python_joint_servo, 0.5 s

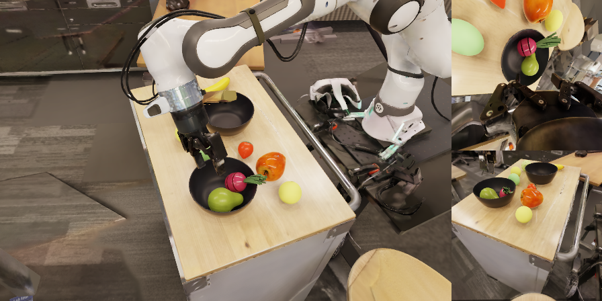R joints 5 39 -9 -71 35 97 -32, 696 114 116, -14 49 -86, -32 80 50, 80. Camera 843 557 728, -25 -60 -76, -92 38 0
arm.servo_j([0.091, 0.676, -0.156, -1.237, 0.606, 1.694, -0.560])
arm.gripper.move(0.080)

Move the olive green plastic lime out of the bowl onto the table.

arm.servo_j([0.085, 0.698, -0.152, -1.206, 0.604, 1.679, -0.546])
